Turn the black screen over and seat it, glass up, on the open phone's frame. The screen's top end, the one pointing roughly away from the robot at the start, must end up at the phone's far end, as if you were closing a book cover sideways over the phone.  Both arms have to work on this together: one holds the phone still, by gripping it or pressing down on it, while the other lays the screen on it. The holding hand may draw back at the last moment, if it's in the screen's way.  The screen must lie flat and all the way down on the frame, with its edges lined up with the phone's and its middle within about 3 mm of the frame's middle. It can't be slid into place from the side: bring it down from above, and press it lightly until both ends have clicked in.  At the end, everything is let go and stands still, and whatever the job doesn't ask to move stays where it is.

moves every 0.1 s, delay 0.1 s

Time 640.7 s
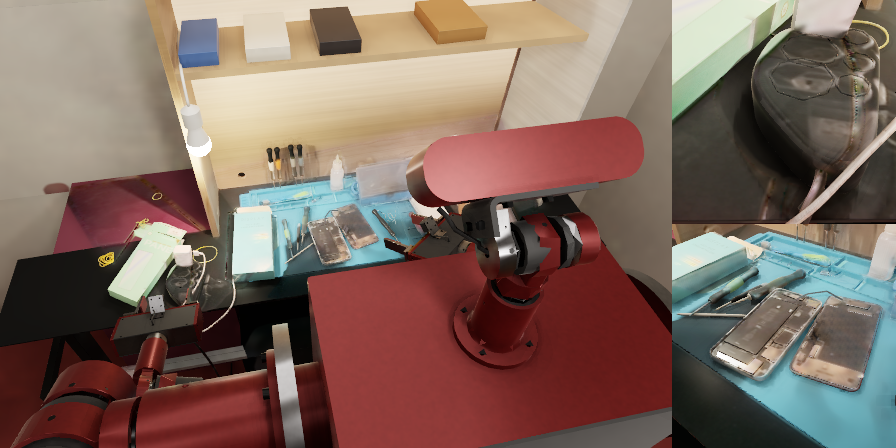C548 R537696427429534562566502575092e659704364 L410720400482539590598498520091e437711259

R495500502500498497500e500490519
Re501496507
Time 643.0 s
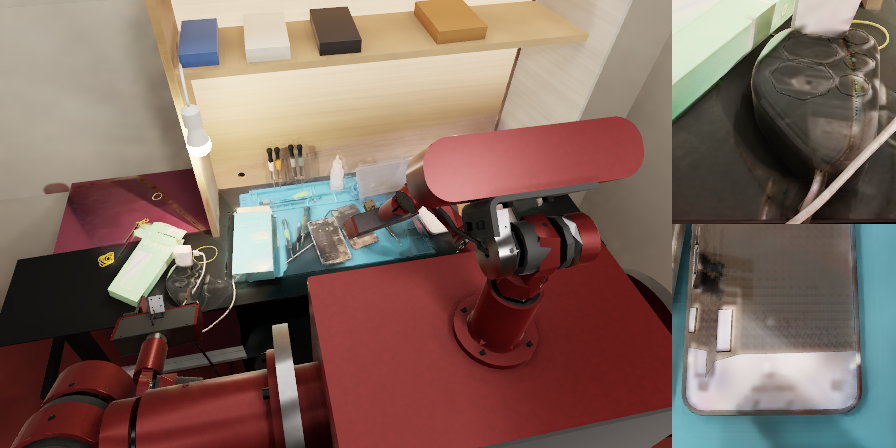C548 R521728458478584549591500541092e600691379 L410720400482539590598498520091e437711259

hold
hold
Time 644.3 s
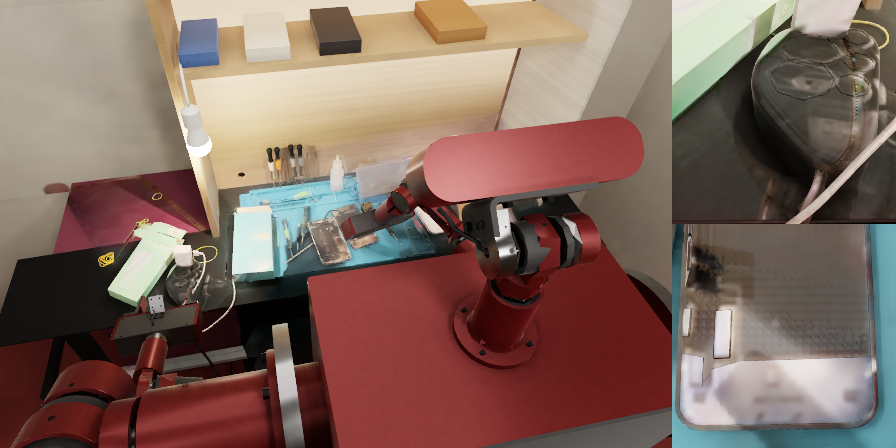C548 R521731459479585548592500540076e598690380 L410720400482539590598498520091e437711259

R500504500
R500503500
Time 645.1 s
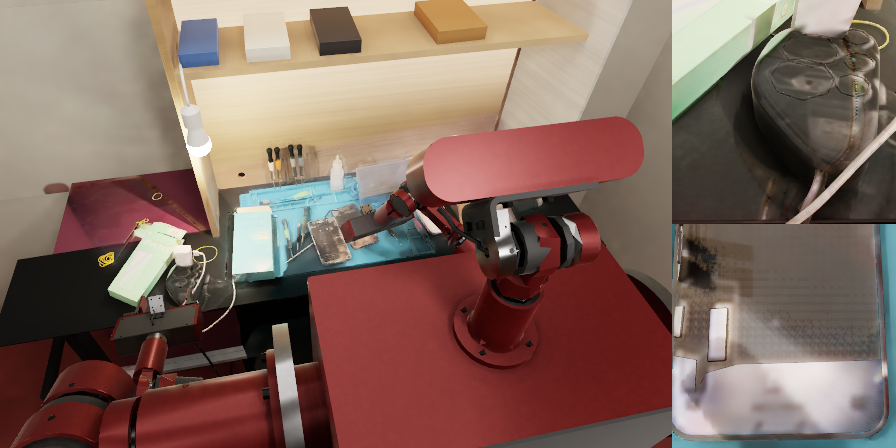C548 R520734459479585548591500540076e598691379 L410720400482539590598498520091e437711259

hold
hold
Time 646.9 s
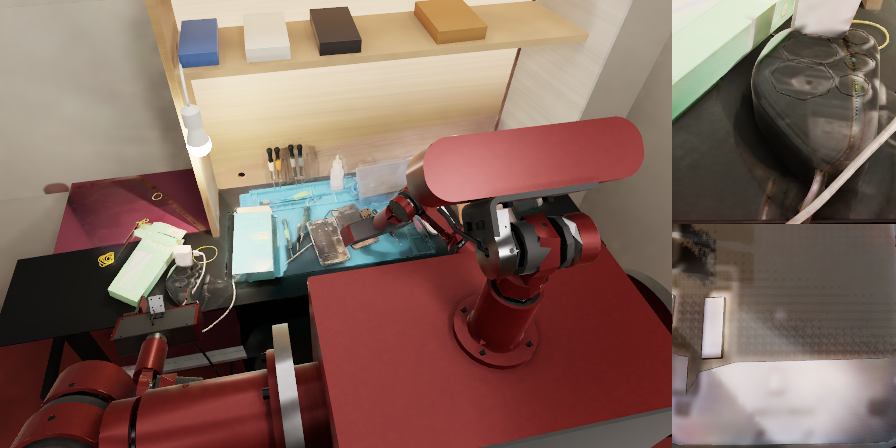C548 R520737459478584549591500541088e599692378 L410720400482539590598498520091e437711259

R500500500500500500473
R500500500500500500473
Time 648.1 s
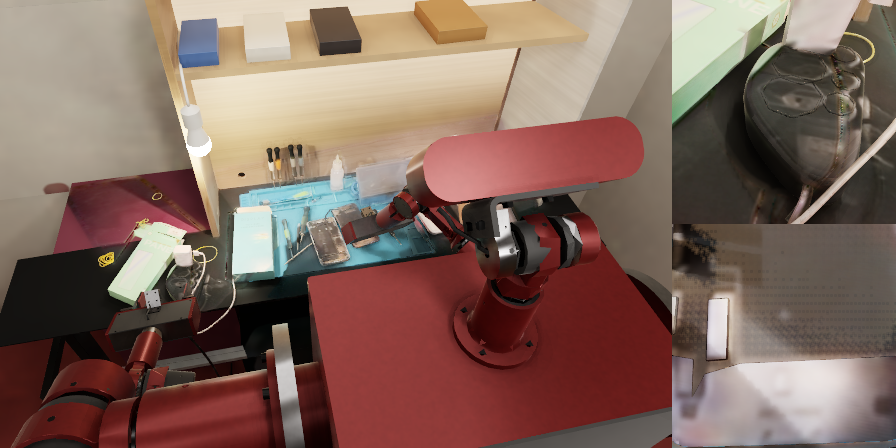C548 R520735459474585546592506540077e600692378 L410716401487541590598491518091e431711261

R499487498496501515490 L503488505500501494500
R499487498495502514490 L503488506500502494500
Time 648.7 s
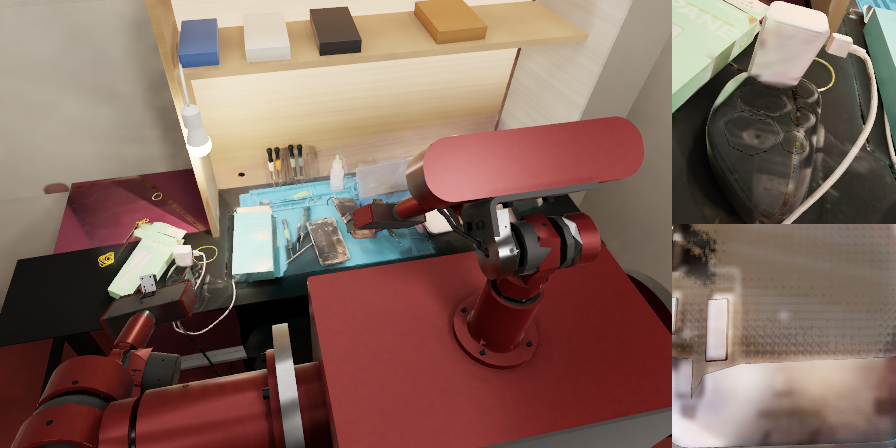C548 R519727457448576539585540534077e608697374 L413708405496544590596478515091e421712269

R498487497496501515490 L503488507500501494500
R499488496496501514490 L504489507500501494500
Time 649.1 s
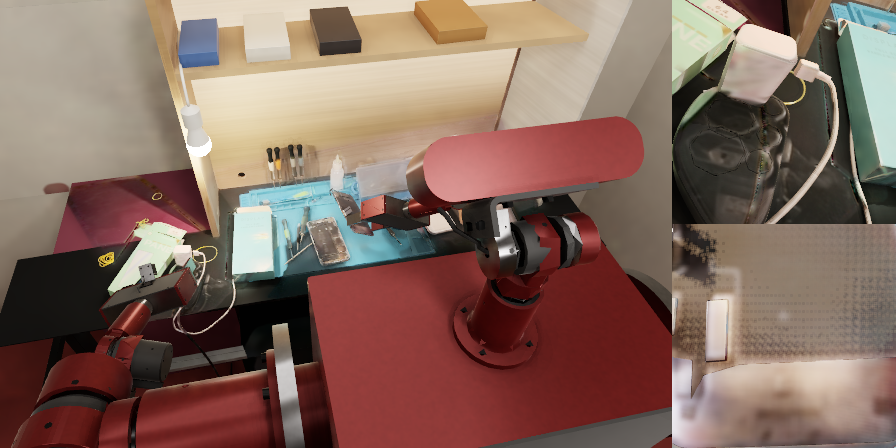C548 R518721455433566534574560529077e611700370 L415704407503545589594469513091e416711274

R498487496496501514490 L504489507500502495500
R498488495496501515490 L504489508499502494500
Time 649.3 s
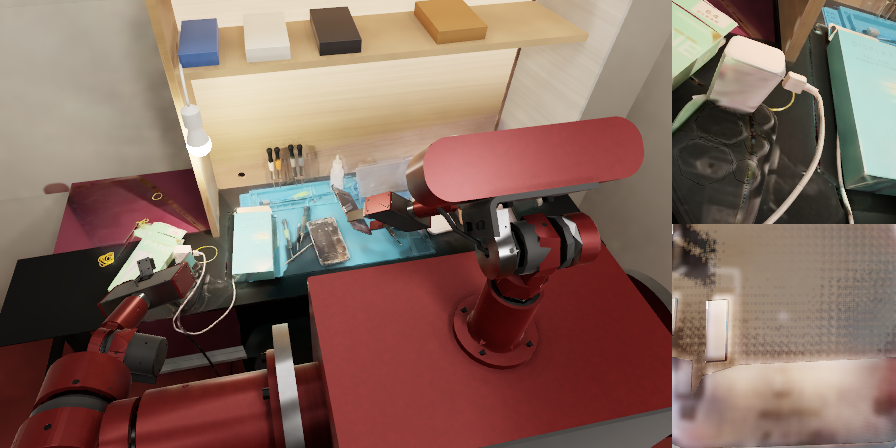C548 R517718454426559533567569526077e612702368 L415701409506545589593465512091e412711277

R498488495495502514490 L504489508499501494500
R498488495495501514490 L503489508500501494500
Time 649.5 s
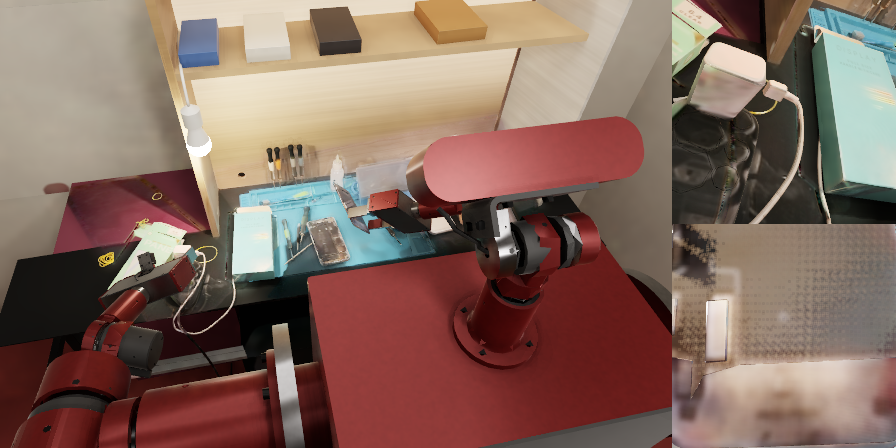C548 R517715454421552532559577523077e612703365 L416699411509546588591461511091e409710280

R498488495496501515490 L504489507499502494500
R497487494495501515490 L504489507499502495500
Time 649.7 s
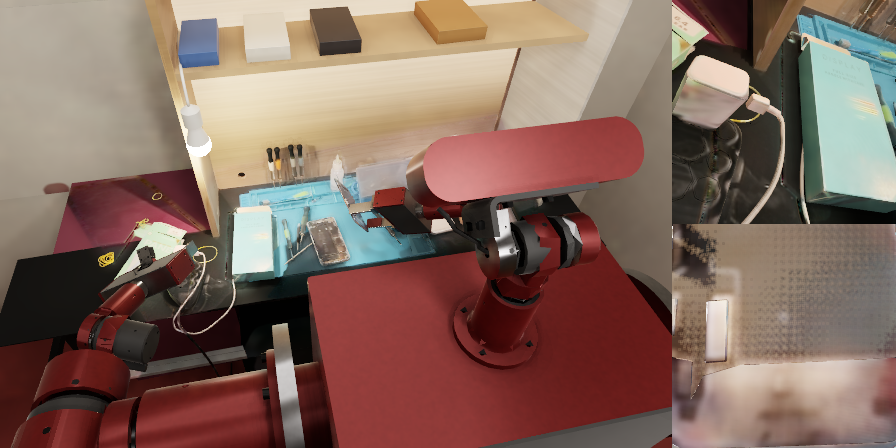C548 R517712453416543531551584520077e612704363 L417697412512545588590457510091e407710283

R498488494495501514490 L504489508500502495500
R498488494496501514490 L504490508499502494500
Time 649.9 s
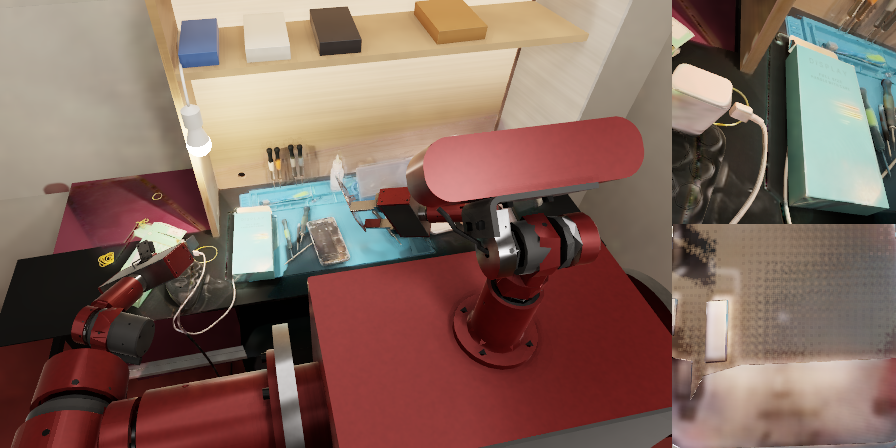C548 R516709451411535530541590517077e612705360 L418694414515545588588453509091e405709287

R497488494495501514490 L504490508499501494500
R497488494495502514490 L504489508500501494500
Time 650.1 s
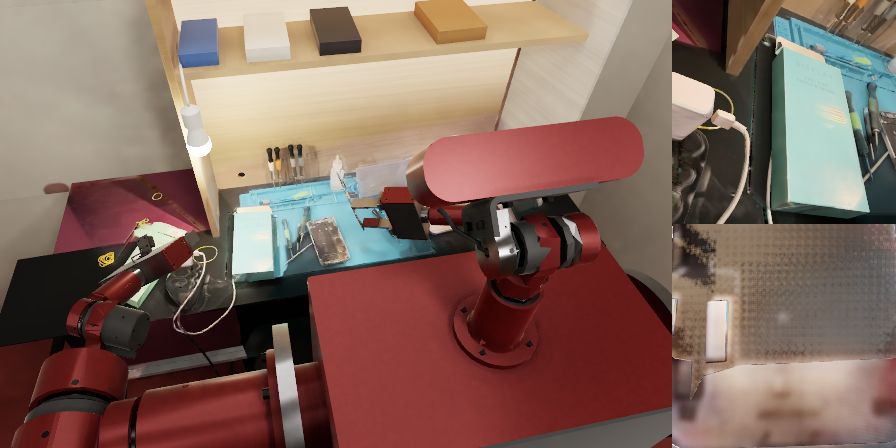C548 R516706450408526530531594513077e611706357 L419692415518545587586449508091e403708289

R497487494495502515490 L504489508500502494500
R497488494495501515490 L504490508499502495500
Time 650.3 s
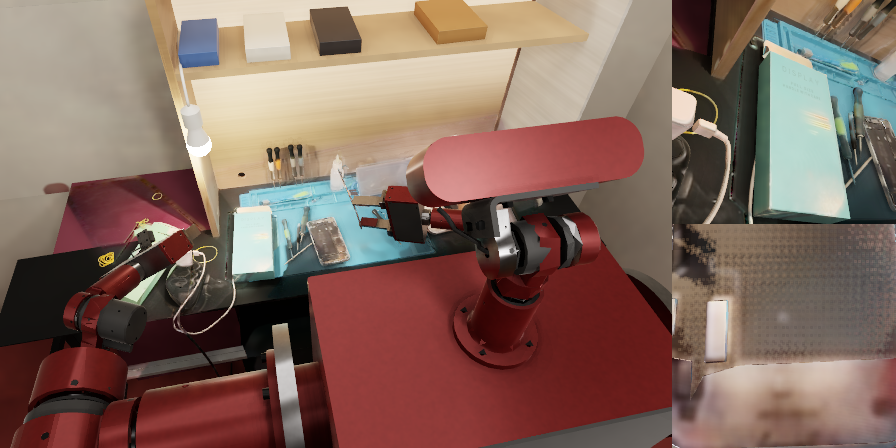C548 R515703449406517530521597509077e609707354 L420690417522544587583445507091e401707292

R497488494496501514490 L504490508499502495500
R497488494495501515490 L504489508499502494500
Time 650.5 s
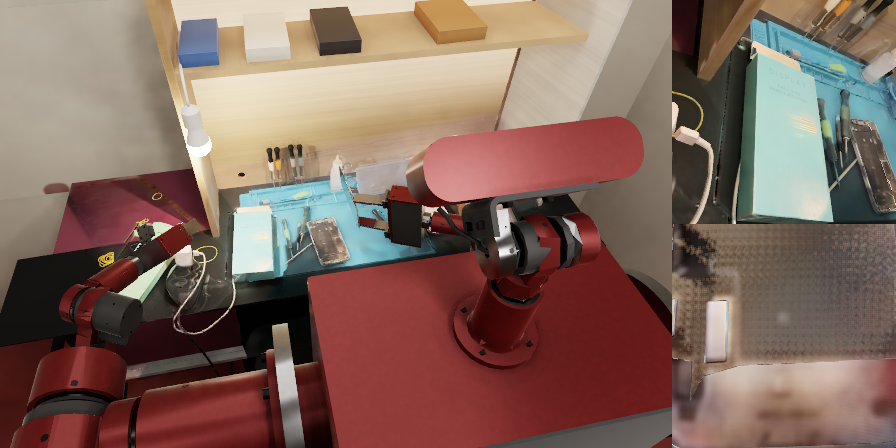C548 R515700448405508531510599506077e607707351 L421688419525544586581442507091e399706295

R497488494495501515490 L504489508499501494500
R498488494495501514490 L504490508500501494500
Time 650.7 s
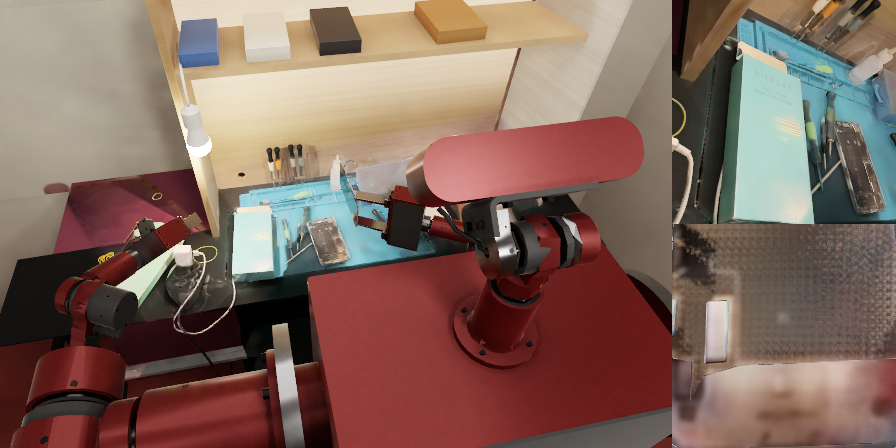C548 R514698447405498532499600502077e604707348 L422686420528544586578438506091e398705298

R498488493495501514490 L504490508500502494500
R498493496498501508490 L503493506499501496500
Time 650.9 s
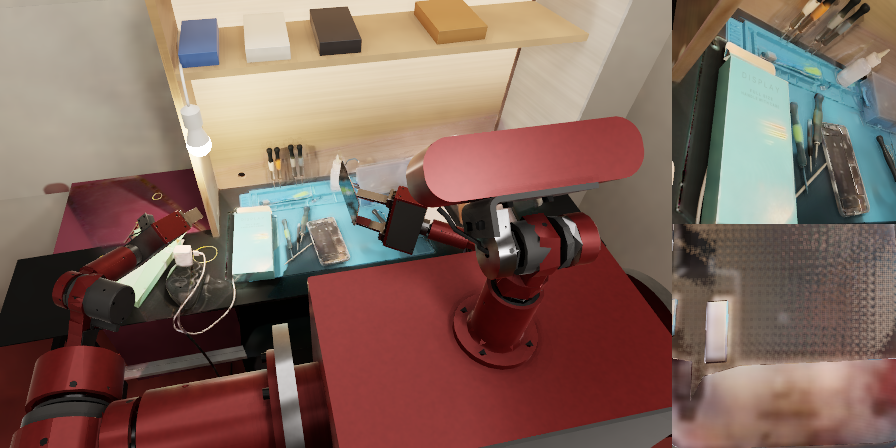C548 R514695446406489533488599498077e601707345 L423684422531543585576435506091e397704300

R499498499 L502496504
L501497502500501499500
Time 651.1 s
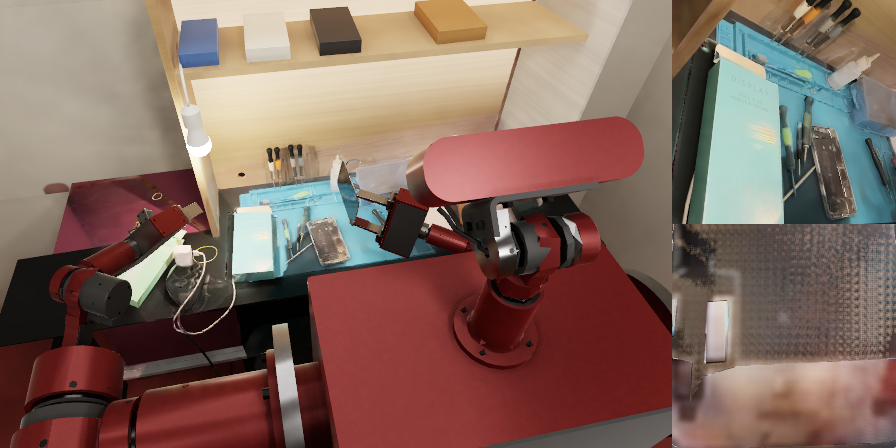C548 R513695444407486533484599497077e600706343 L423682423532542585574433506091e396703302

L501497502500501498500
L502498502
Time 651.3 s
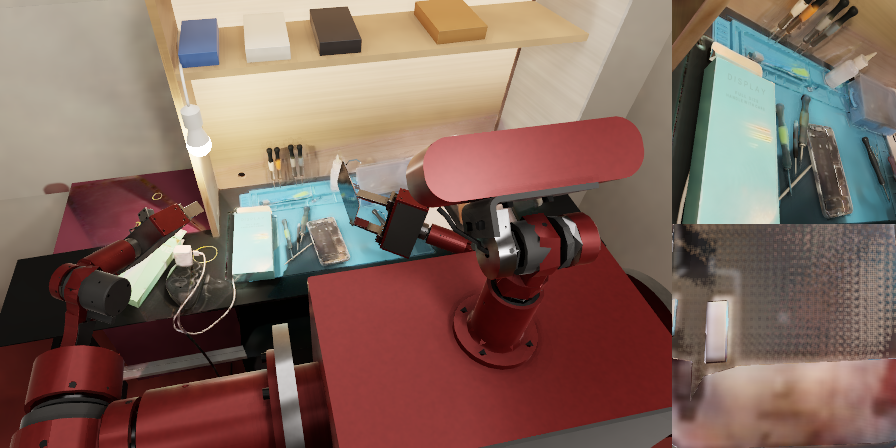C548 R513695444407486533484599497077e600706343 L424682424533542584573432505091e396703303

L501498502500500498500
L501497502
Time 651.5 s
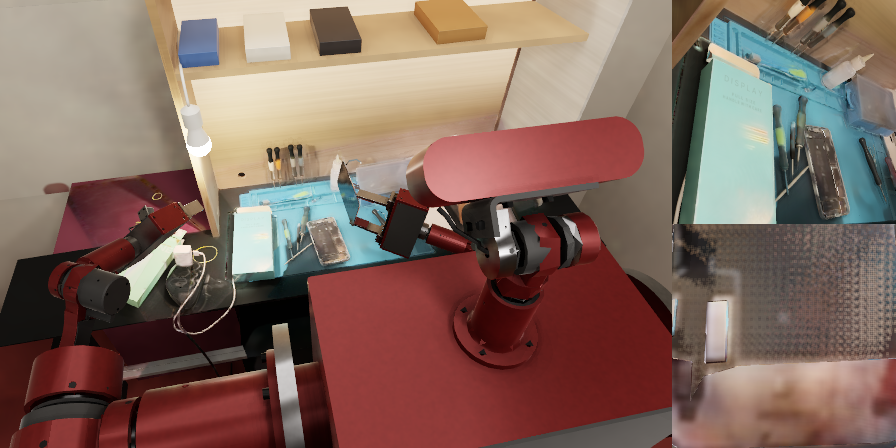C548 R513695444407486533484599497077e600706343 L424682424534542584572431505091e395703303

L501497502
hold
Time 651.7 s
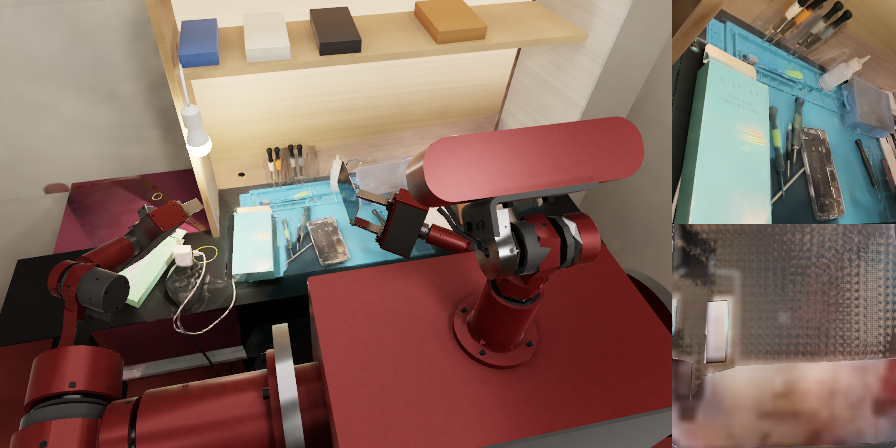C548 R513695444407486533484599497077e600706343 L424681425534541585572431505091e395703304

hold
hold
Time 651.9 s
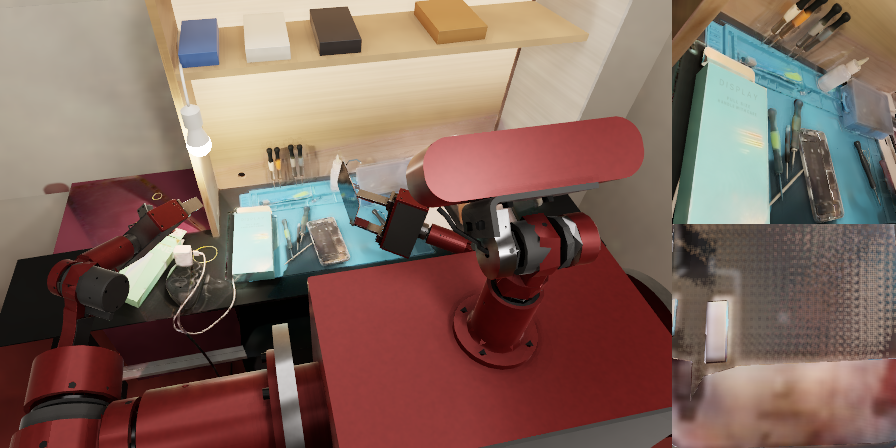C548 R513695444407486533484599497077e600706343 L424680425534541585572431505091e395703304

hold
L505504505499501497500e505502502
L520513517499501491500e522508510
L541521532499502485500e544515519
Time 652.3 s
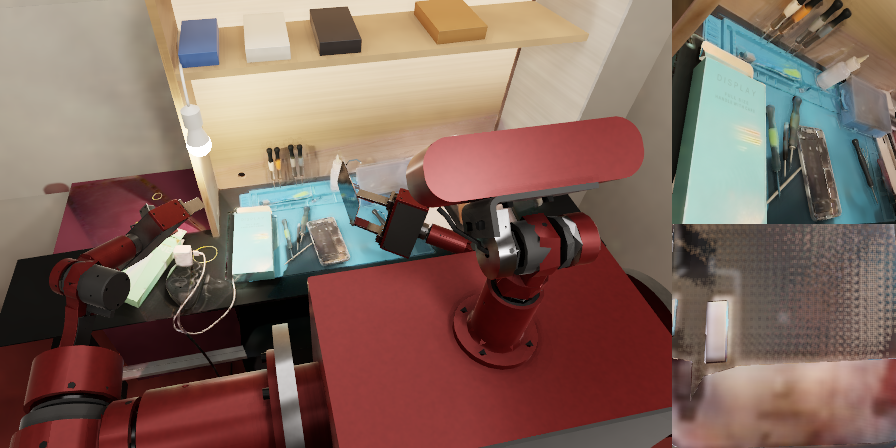C548 R513695444407486533484599497077e600706343 L426683427536541584569428506091e398704306

L564526542498504479500e563515528
L585522547497505476500e575511534
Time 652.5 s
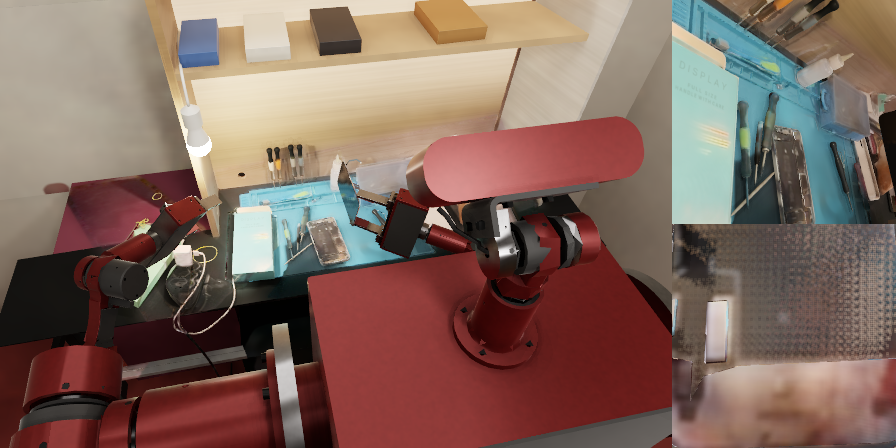C548 R513695444407486533484599497077e600706343 L436688435542537583559420505091e409707310

L601515546497507475500e581503536
L608504540498507476500e580495533
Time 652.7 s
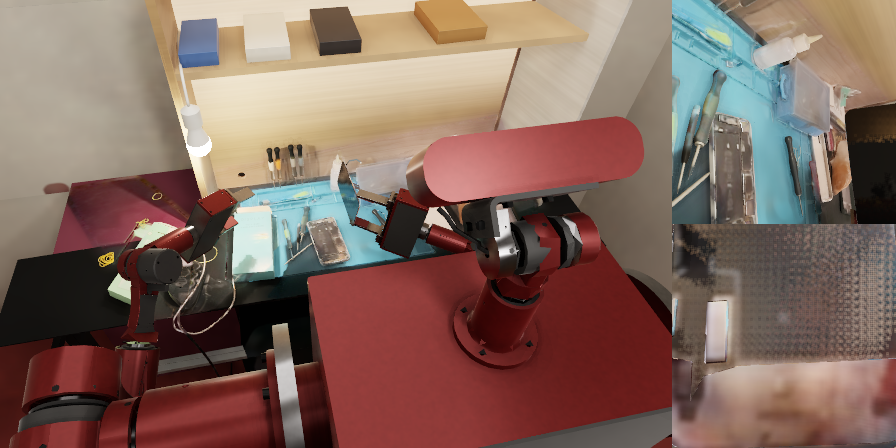C548 R513695444407486533484599497077e600706343 L455693445552530580544410505091e425709318

L604494531498507479500e572489527
L586489521499506485500e556487521
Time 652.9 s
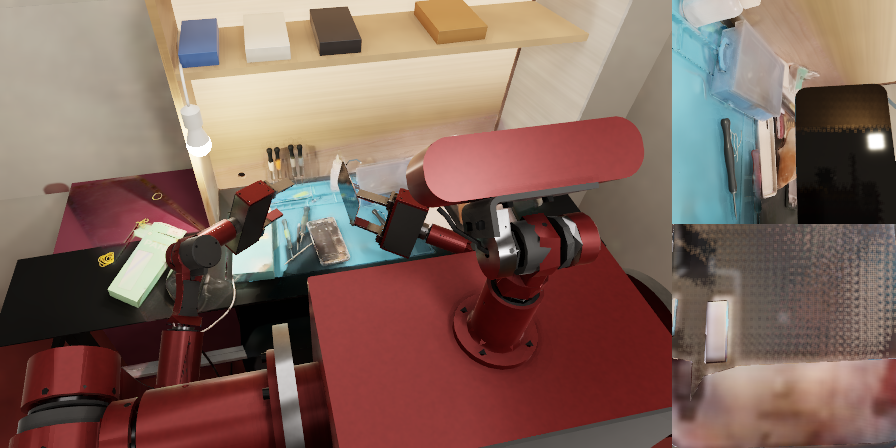C548 R513695444407486533484599497077e600706343 L479694454561522576528404505091e441707324

L553490511500504491500e534491512
L520495504500502497500e513496505
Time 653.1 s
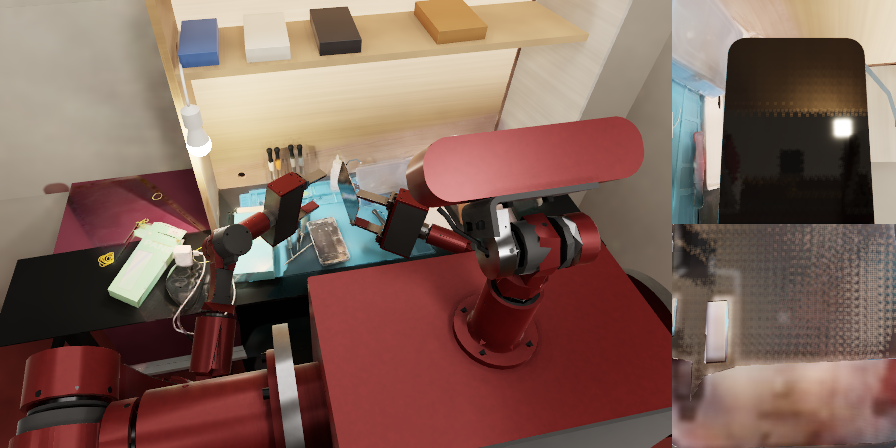C548 R513695444407486533484599497077e600706343 L495692457566515574518402504091e452705329

L503499501
hold
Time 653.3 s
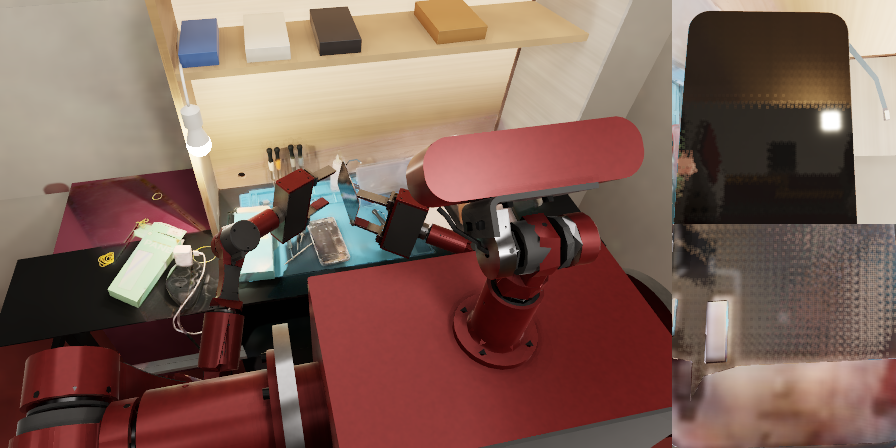C548 R513695444407486533484599497077e600706343 L498690458567514573517401504091e454704330

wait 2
L504501501
L508502501500501500500
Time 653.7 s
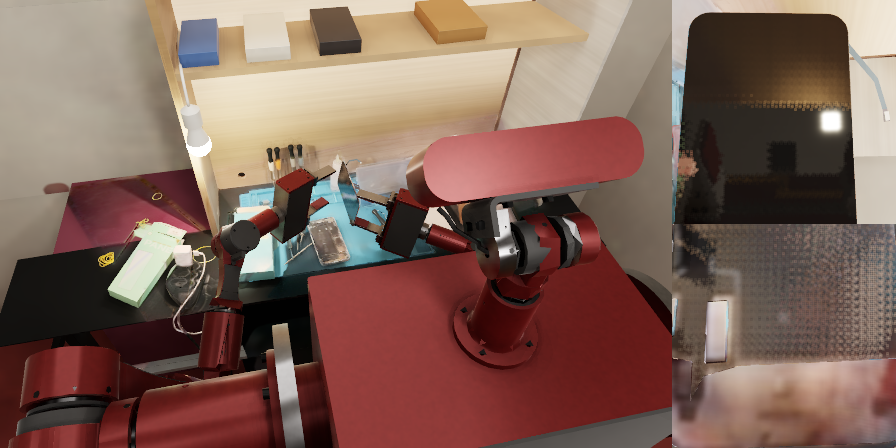C548 R513695444407486533484599497077e600706343 L498691458567514573517402504091e454704330

L507503501
L507502501501501500500
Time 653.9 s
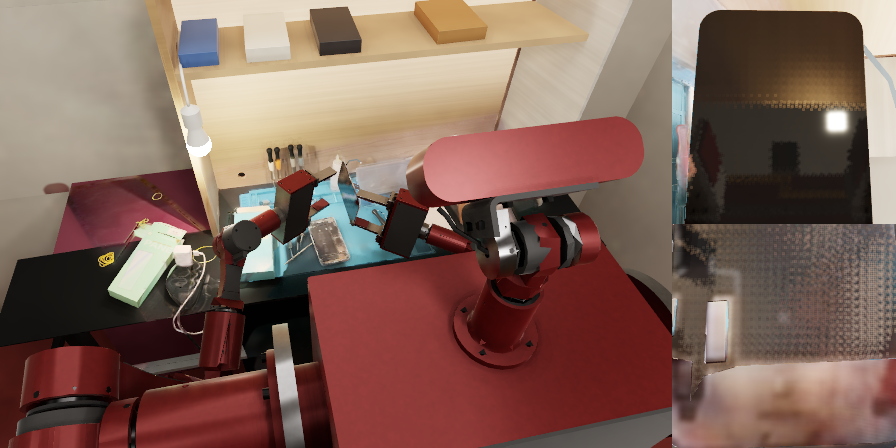C548 R513695444407486533484599497077e600706343 L499692459567515573517402504091e455704330

L507502501
L506502501500501499500
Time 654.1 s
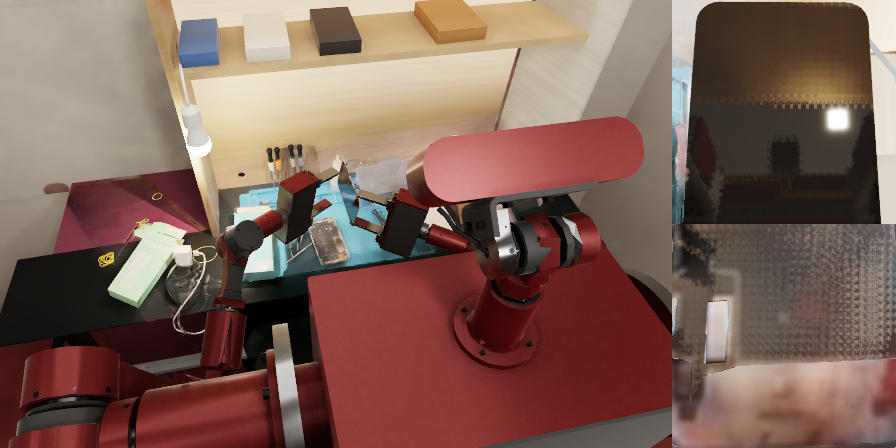C548 R513695444407486533484599497077e600706343 L501693459567515572518402503091e455704330

L506502501
L505502501
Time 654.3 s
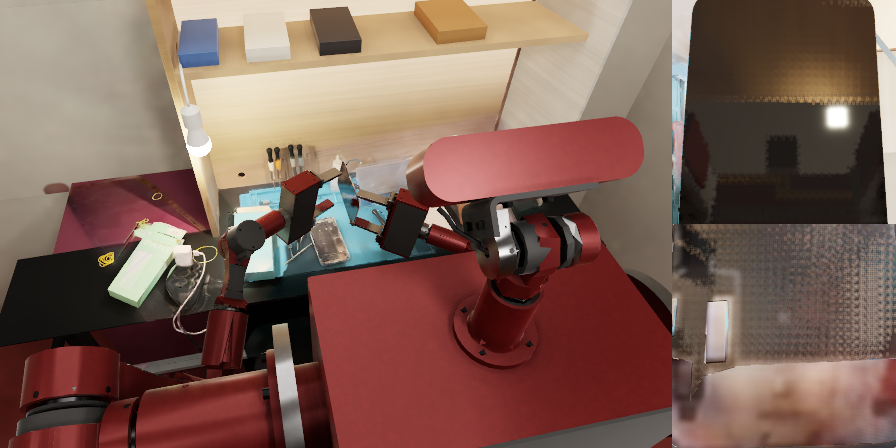C548 R513695444407486533484599497077e600706343 L502693459568514572517401503091e455704330

L504501500500501501500
L504501500
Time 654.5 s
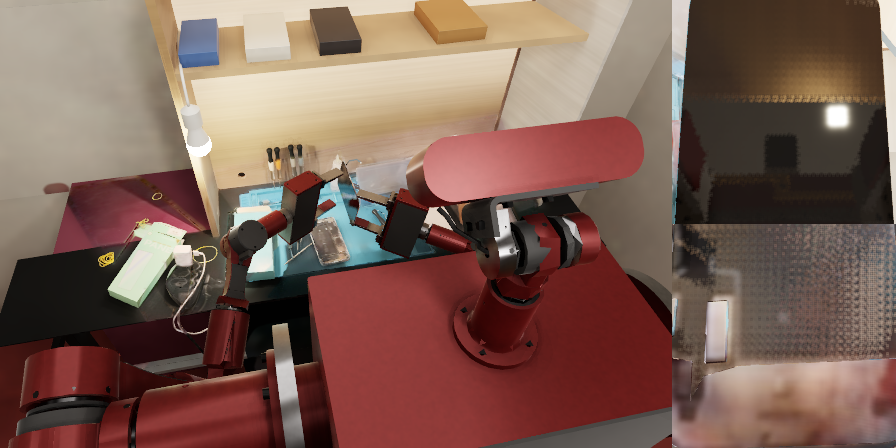C548 R513695444407486533484599497077e600706343 L503693459568514572517401503091e455704330

L504501501
L503501501500501500500
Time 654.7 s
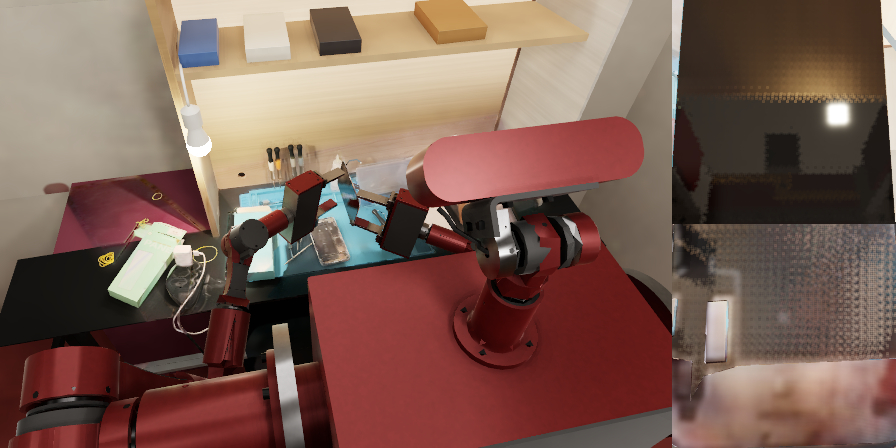C548 R513695444407486533484599497077e600706343 L504693459569514571517402503091e456703331

L503501501
L502501500
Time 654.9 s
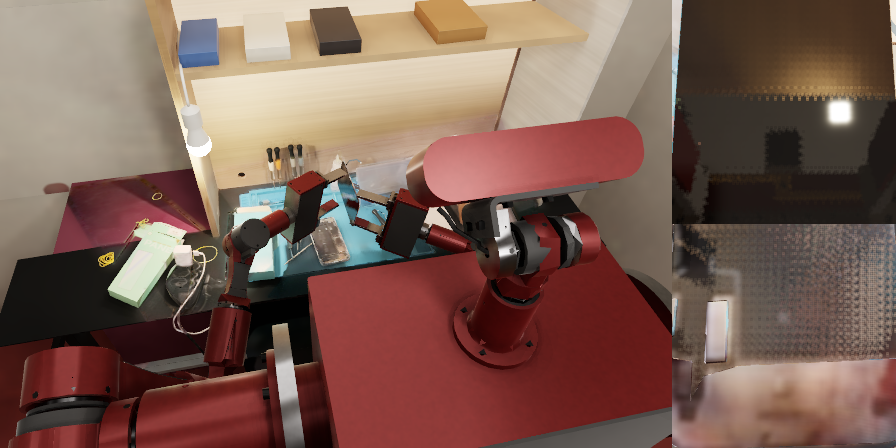C548 R513695444407486533484599497077e600706343 L505694459569514571517402503091e456703331

L503501500
L503501501
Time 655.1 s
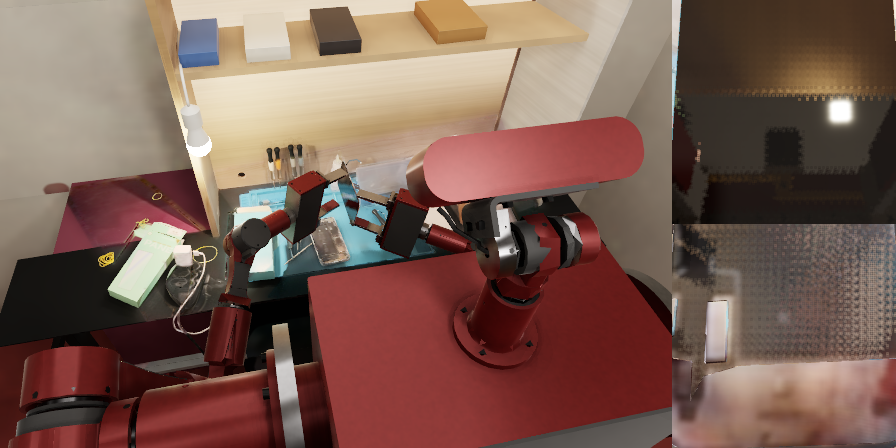C548 R513695444407486533484599497077e600706343 L505694460569514571517402503091e456703331

L503501501500501500500
L503501500
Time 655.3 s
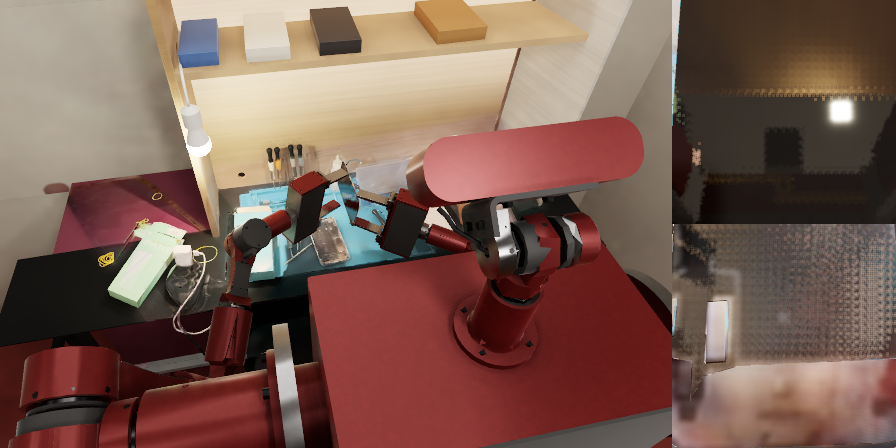C548 R513695444407486533484599497077e600706343 L506694460569514570517402503091e456703332

L503500500
L503501500
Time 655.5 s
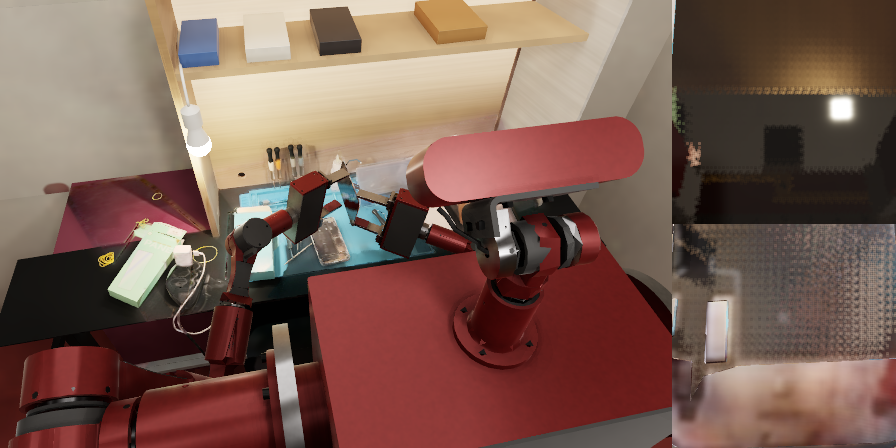C548 R513695444407486533484599497077e600706343 L506694460570514570517402503091e456703332

L503501501501501500500
L503501501
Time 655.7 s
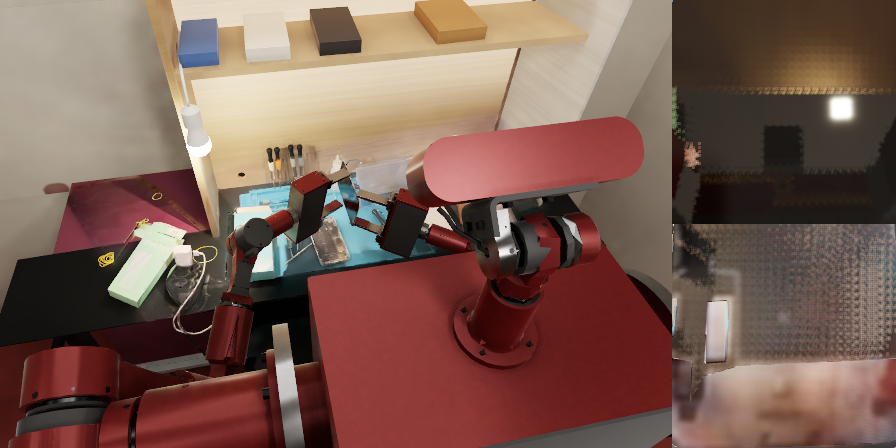C548 R513695444407486533484599497077e600706343 L507695460570514570517402503091e456703332

hold
hold
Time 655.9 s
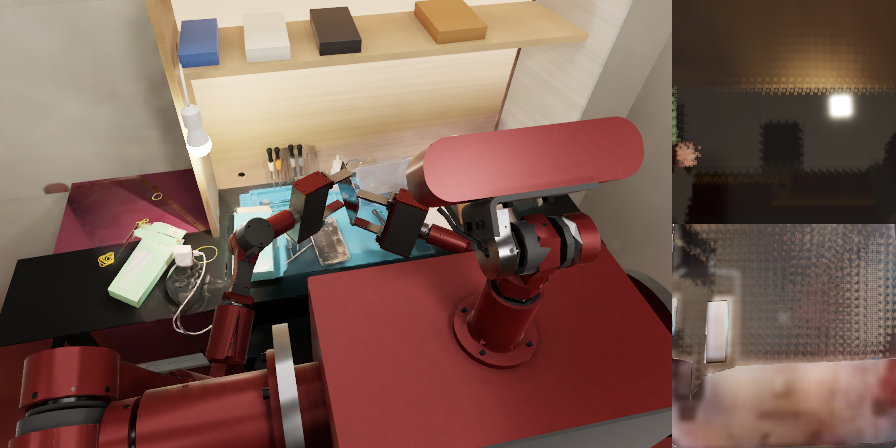C548 R513695444407486533484599497077e600706343 L508695460571514570517401502091e456703332

hold
hold
L500500500500500500470
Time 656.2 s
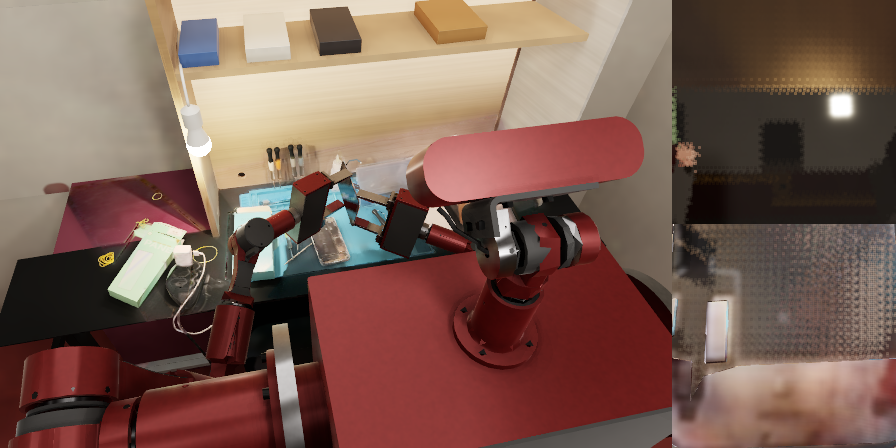C548 R513695444407486533484599497077e600706343 L508695460571514570517401502091e456703332

L500500500500500500470
L500500500500500500486
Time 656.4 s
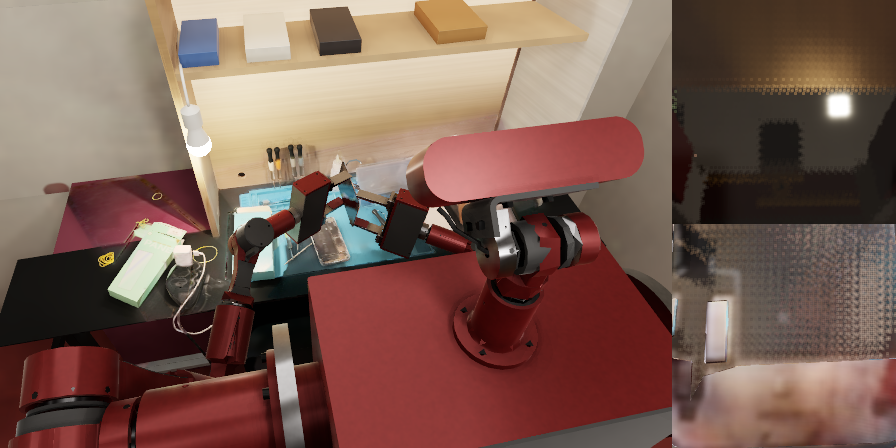C548 R513695444407486533484599496077e600706343 L508694460571513570517401502076e456703332

L500499500500500500486
L500500500500500500486
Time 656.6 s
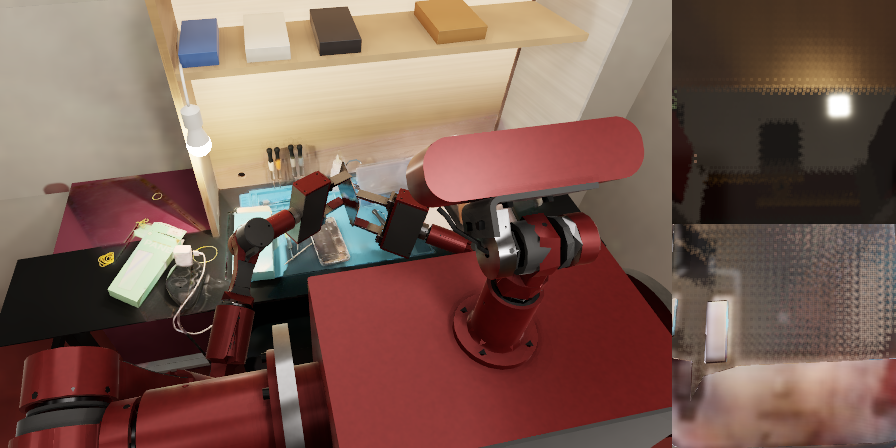C548 R513695444407486533484599496077e600706343 L508694460571513570517401502076e456703332

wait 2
R500500500500500500516
R499500500500500500516
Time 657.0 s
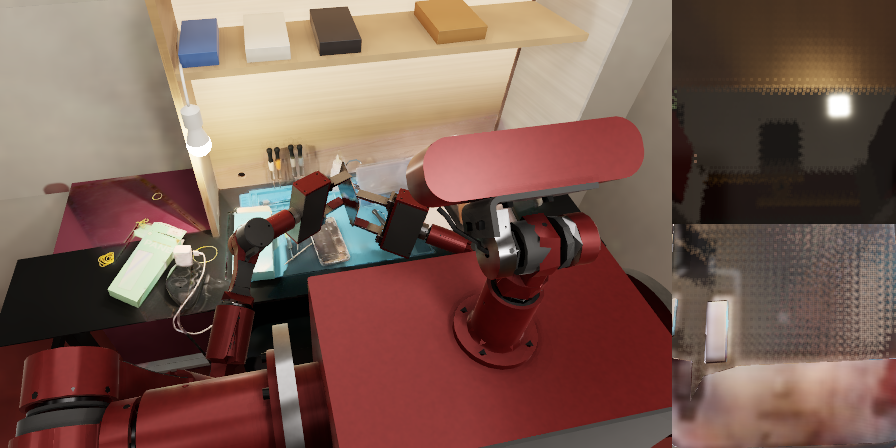C548 R513695444407486533484599496082e600706343 L508694460571513570517401502076e456703332

hold
hold
